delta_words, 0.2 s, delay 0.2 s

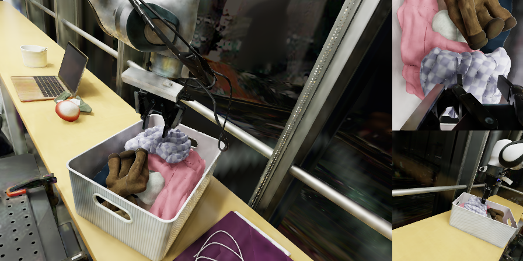R -45 333 556, -3 100 -1, -94 -2 34, 61. Camera 540, 11 48 87, 98 -22 0

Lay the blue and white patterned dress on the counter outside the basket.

R right 2 down 46 near 1 tipright 1 close 1
